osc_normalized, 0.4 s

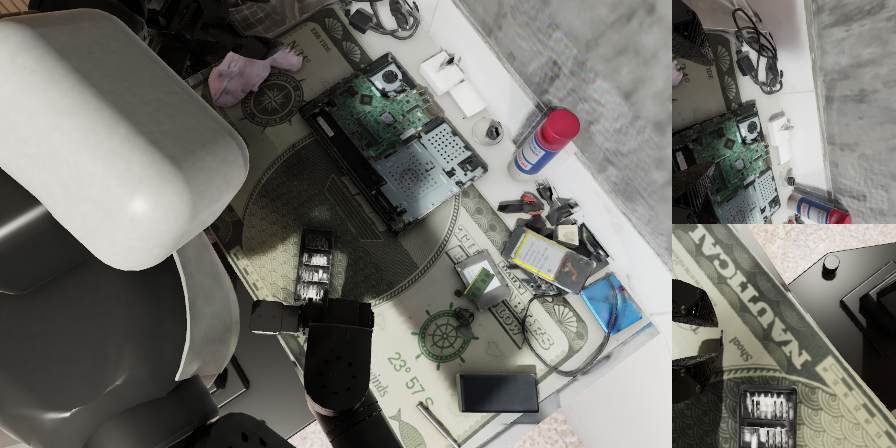R 185 -152 31, 0 0 -100, 61 79 0, 26. L 379 335 227, 79 -22 -58, -27 -96 1, 92. Camera 148 -201 964, 15 23 -96, 84 -54 0

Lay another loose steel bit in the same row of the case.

[0.004, -0.001, -0.020, 0.001, -0.005, -0.004, 0.43, 0.000, 0.000, 0.000, 0.000, 0.000, 0.000, -1.00]
